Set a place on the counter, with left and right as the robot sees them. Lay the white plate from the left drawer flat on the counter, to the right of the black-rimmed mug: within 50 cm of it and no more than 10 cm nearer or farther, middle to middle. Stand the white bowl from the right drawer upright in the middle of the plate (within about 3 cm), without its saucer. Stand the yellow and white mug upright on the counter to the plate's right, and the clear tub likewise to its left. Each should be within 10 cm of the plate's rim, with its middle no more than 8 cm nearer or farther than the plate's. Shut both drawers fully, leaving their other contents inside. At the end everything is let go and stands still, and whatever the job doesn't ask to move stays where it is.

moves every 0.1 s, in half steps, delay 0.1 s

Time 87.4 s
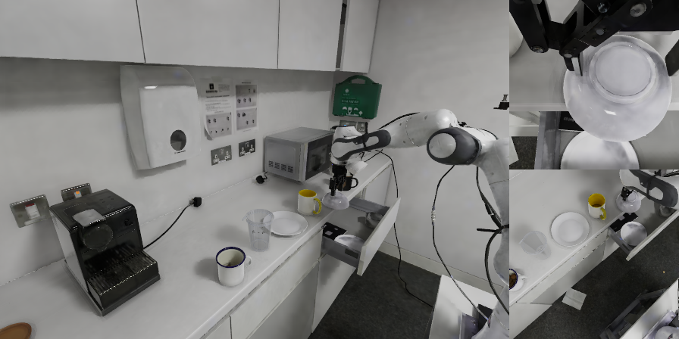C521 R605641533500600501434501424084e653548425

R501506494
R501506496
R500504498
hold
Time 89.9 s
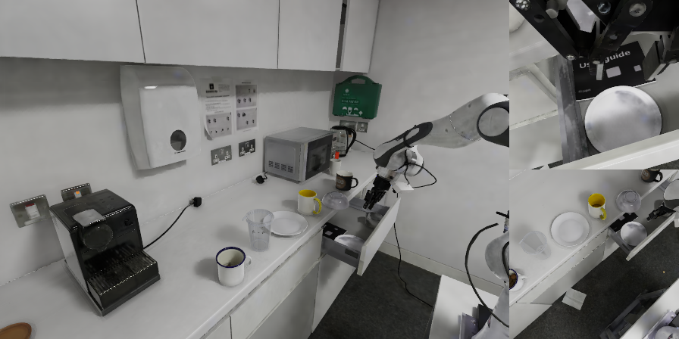C521 R635647507466594503422473443045e670527403

R559526433510514517491
R564534428510516519494
R555528439508514513500
R556536441508514513493
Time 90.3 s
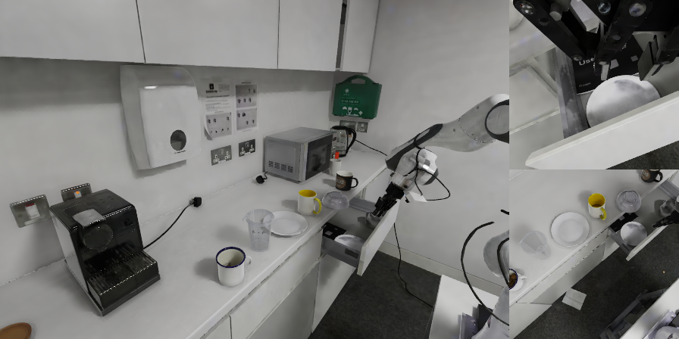C521 R642652500456590506422465448035e672525400

R554542443508516515493
R556552441508518517494
R551544450507514511500
R543558461505512507500
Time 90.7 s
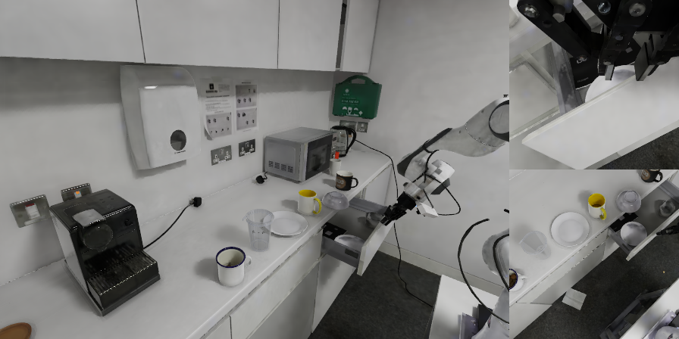C521 R649659493448584510423458453028e675525400

R532574474505510505500
R525590479506508503500
R520578483504506501500
R511582493
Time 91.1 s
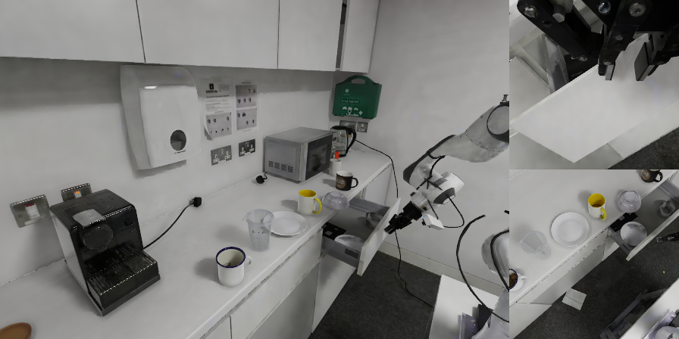C521 R652668490444582513423455455028e677527403

R499582508
R496562516504504499500
R489544523504504497500
R486528526504504497500
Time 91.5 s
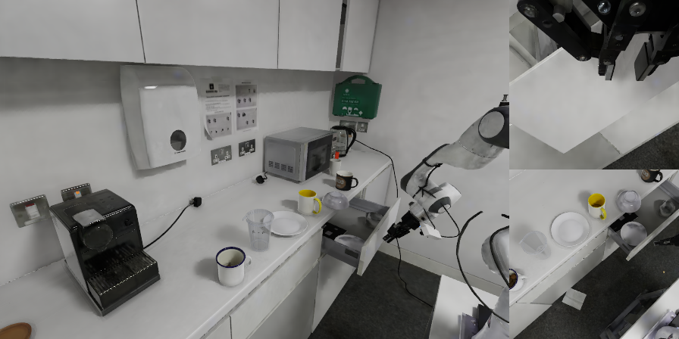C521 R651678489443581513423453456028e679532411

R482514528504502497500
R480510528504502497500
R482508528504504497500
R482510526503506494500
